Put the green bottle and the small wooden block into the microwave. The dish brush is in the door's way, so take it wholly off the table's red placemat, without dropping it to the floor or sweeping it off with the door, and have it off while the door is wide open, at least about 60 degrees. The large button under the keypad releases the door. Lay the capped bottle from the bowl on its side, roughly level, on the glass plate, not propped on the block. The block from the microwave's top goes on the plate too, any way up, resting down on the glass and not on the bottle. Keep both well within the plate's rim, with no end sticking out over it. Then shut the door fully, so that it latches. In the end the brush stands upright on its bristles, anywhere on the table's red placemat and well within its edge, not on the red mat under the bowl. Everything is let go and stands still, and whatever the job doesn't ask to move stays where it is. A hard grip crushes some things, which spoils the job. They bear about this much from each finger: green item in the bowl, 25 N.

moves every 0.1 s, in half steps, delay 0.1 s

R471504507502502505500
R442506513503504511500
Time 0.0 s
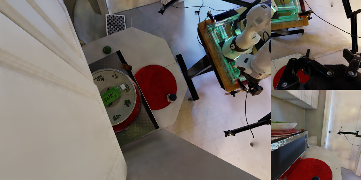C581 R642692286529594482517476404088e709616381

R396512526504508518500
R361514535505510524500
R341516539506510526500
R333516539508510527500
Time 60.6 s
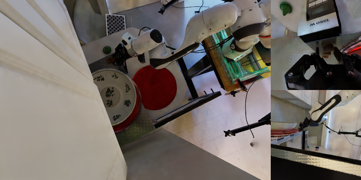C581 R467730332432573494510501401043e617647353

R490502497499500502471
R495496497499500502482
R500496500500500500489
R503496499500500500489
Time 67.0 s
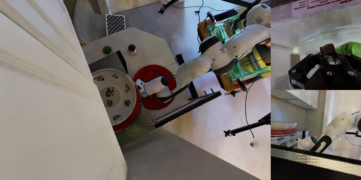C581 R479784274421554471527489404024e613699328

R493504505
R495504504
hold
hold
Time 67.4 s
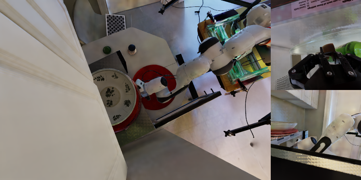C581 R478785274420553472526488404024e613701328

hold
hold
hold
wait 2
R502498501500500500517
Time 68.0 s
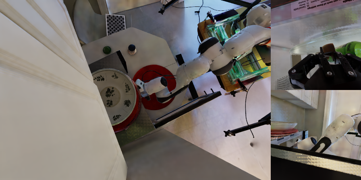C581 R478785274420553472526488404024e613702328

R502498501500500500517
R502498501500500500517
R502498501500500500508
hold
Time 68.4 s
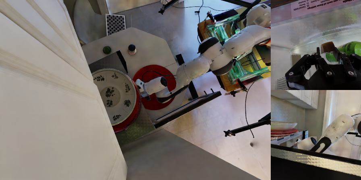C581 R478785274420553472526488404041e613702328

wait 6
R523484508
R546468517
R580448522508496491500
R608434524516490479500
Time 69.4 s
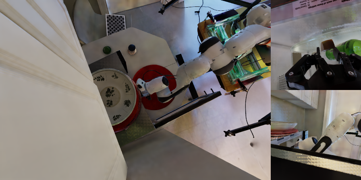C581 R480782275419551472526488404041e613696328

R635418521525482468500
R663418525532476459500
R688440530536474452495
R709470540541474447495
